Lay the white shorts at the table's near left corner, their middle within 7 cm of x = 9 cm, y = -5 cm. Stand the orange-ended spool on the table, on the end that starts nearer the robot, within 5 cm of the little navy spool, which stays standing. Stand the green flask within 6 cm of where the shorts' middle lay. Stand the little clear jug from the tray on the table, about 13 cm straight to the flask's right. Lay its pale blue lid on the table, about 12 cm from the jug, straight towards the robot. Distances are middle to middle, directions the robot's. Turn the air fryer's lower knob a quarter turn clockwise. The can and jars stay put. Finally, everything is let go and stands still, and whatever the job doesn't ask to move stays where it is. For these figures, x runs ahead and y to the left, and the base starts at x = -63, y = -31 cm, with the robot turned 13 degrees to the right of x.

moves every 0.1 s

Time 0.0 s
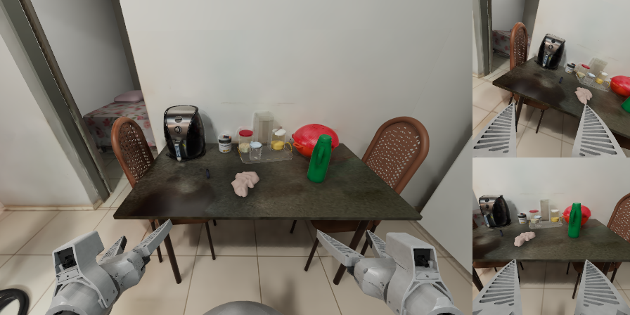C531 R569608337498538592600502501119e549564177 L439605337498537593594468515119e457564175 E500530

B505499499 E497503
B510499500
B515498500
B519498500
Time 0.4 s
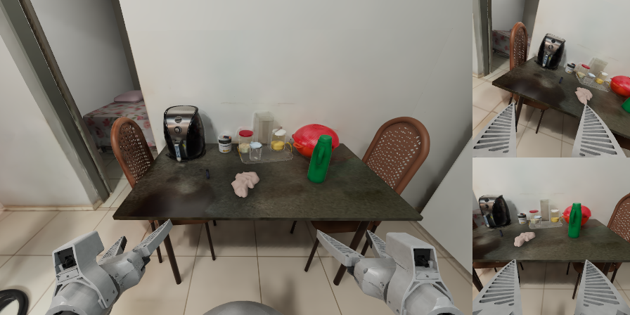C530 R571606336498538592600502501119e552561176 L442603336498537593594468515119e460562174 E500530

B521497500
B522497500
B522496500
B522496500
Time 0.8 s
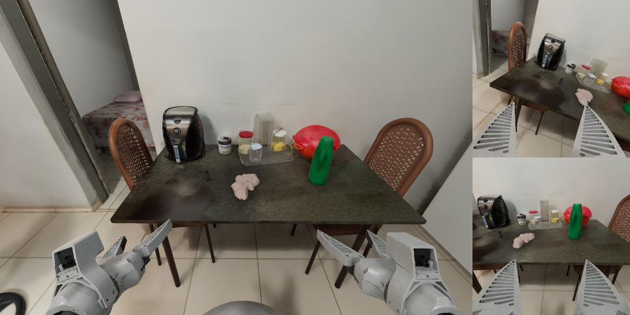C530 R568609340499538592600502500119e547565179 L438606340499537593594469514119e455565178 E500530

B522496499
B522496500
B522496500
B522495500
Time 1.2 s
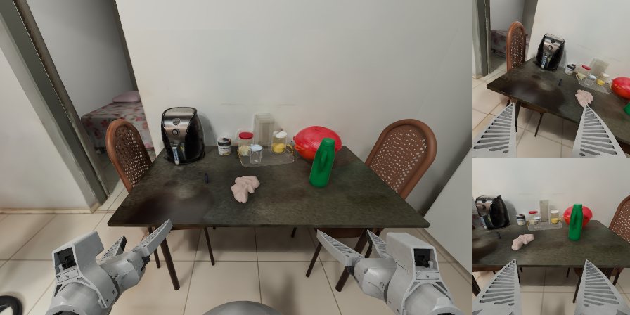C530 R571609336499538592600502500119e551564176 L442606336499537593594469514119e459564174 E500530

B522495500
B522495500
B522495500
B522495500
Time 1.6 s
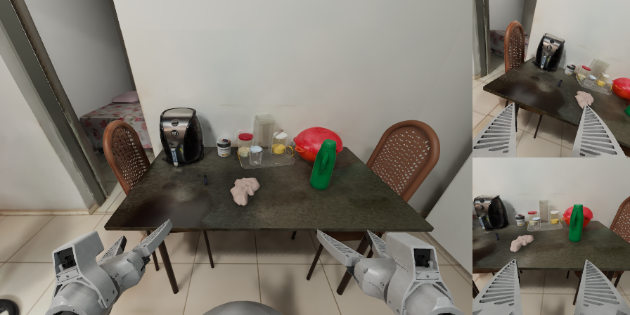C530 R574609331499538592600502500119e553564171 L445606332499537593594468514119e461565170 E500530

B522496500
B522496500
B522496500
B522496500
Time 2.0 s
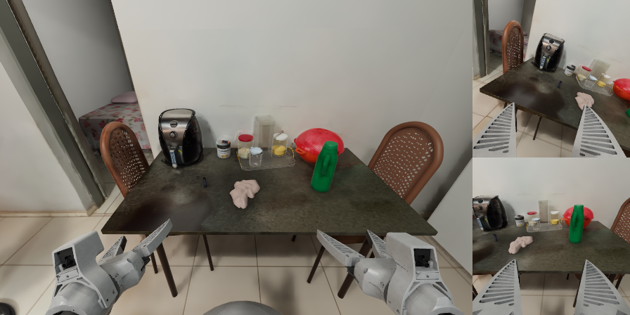C530 R573610335500538592600502499119e551565175 L444607337499537593594468513119e459566175 E500530

B522495500
B522495500
B522495500
B522495500
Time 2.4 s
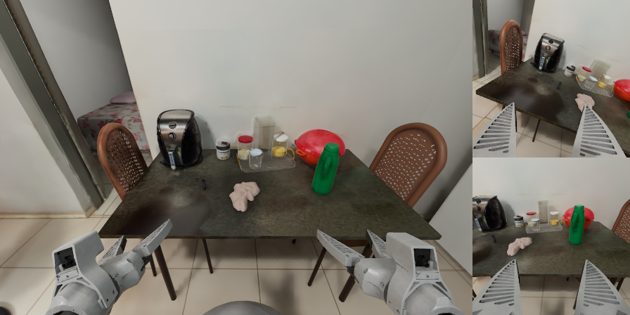C530 R575609333499538592600502500119e555565173 L446606334499537593594468514119e463565172 E500530

B522495500
B522495500
B522496500
B522496500
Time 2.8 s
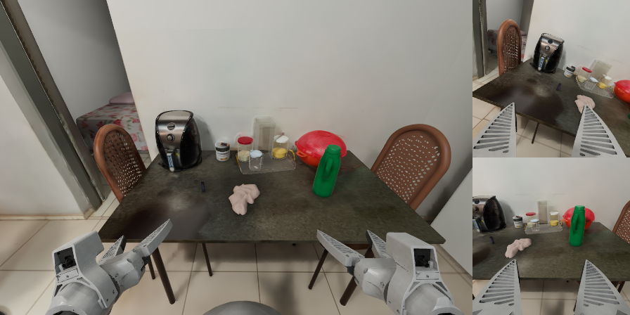C531 R569611333500538592600502499119e548566173 L440608334499537593594468513119e456566172 E500530

B522496500
B522495500
B522495500
B522495500
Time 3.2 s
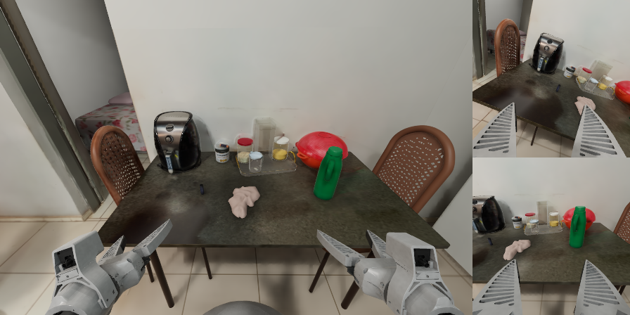C530 R576608335499538592600502500119e556563175 L446605336498537593594468514119e463563174 E500530

B522495500
B522496500
B522496500
B522496500
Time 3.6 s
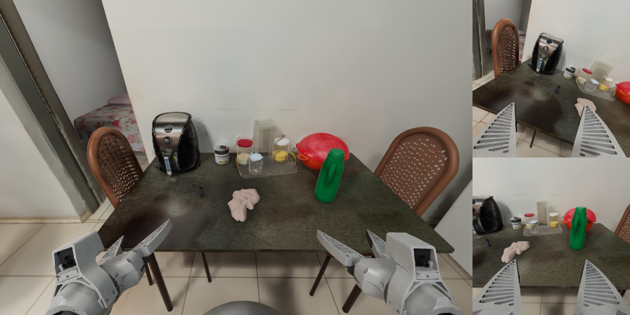C530 R570607334499538592600502500119e550562174 L441604335499537593594468514119e458562172 E500530

B522495500
B522495500
B521495500
B522495500
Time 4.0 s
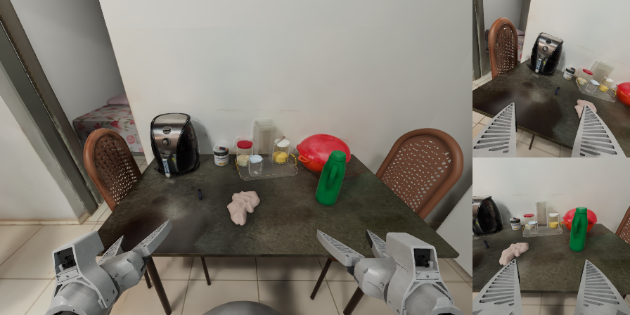C530 R569608335499538592600502500119e549563175 L440605336499537593594468514119e457564174 E500530

B522496500
B522496500
B522496500
B522495500
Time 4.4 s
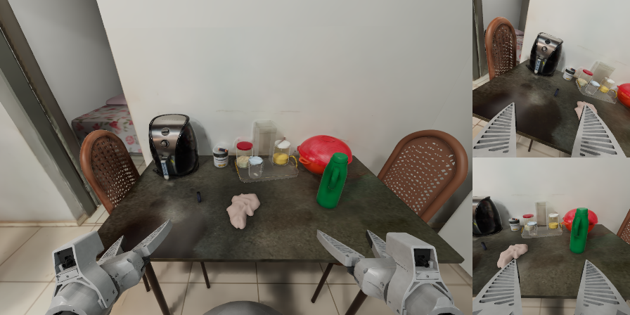C530 R571608336499538592600502501119e551563175 L441605336498537593594468514119e459563174 E500530

B522495500
B522495500
B522495500
B522495500
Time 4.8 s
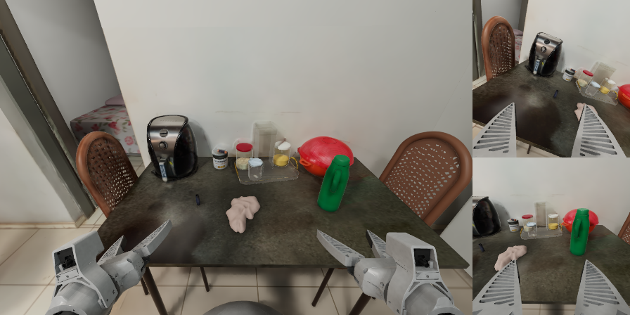C530 R571607334499538592600502500119e550562174 L442604335499537593594468514119e458562172 E500530

B522495500
B522496500
B522496500
B522496500
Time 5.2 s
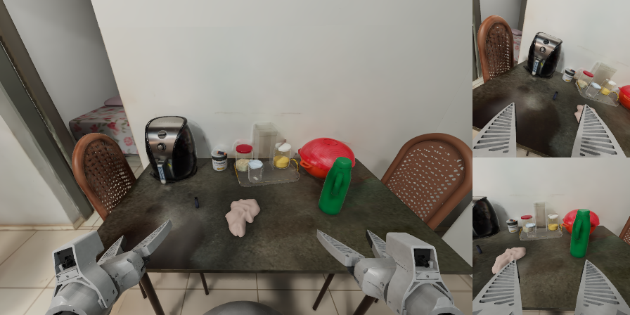C530 R572606334499538592600502500119e552562174 L443603335499537593594468514119e459562172 E500530

B522496500
B522495500
B522495500
B522495500
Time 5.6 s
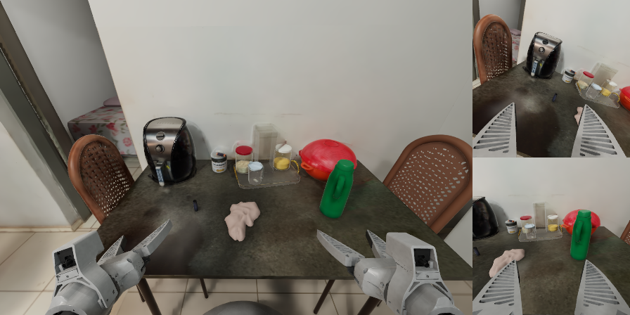C530 R567609336498538592600502501119e548564176 L438606336498537593594468515119e456564174 E500530

B522495500
B522495500
B522496500
B522496500
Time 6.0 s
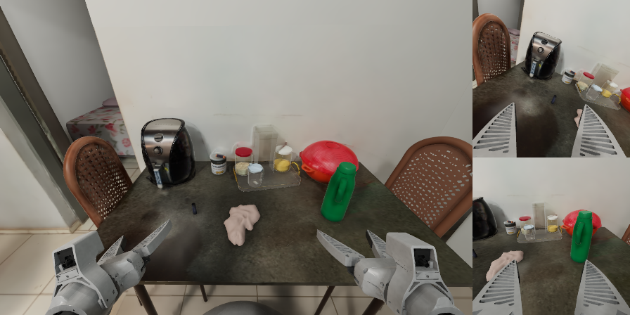C530 R572608335499538592600502501119e552563175 L442605335498537593594468514119e460564173 E500530

B522496500
B522495500
B521495500
B521495500
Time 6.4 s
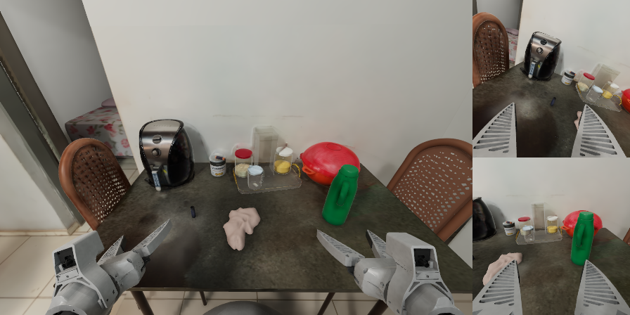C529 R574610335498538592600502501119e554565175 L445607335498537593594468514119e462565173 E500530

B521495500
B522496500
B522496500
B522496500
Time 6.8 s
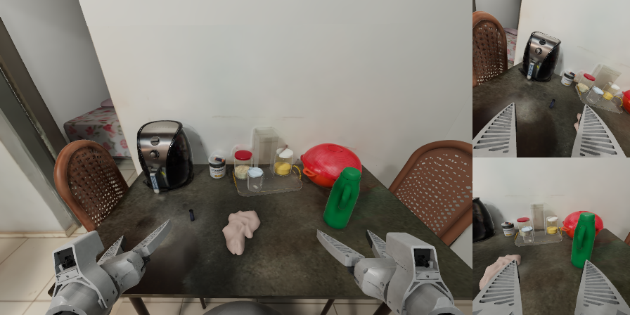C530 R572607334499538592600502500119e552562174 L443604334499537593594468514119e460563172 E500530

B522495500
B522495500
B522495500
B522495500
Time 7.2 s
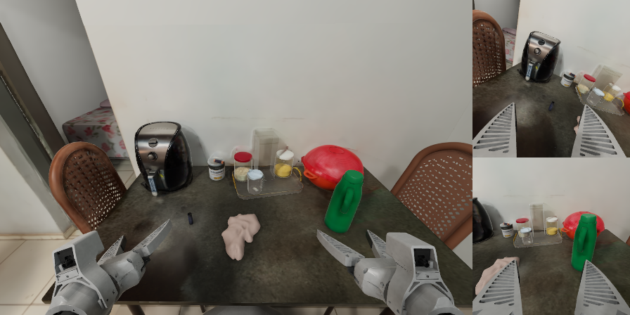C530 R571608335499538592600502501119e551564174 L441605335498537593594468514119e459564173 E500530

B522495500
B522496500
B522496500
B522496500
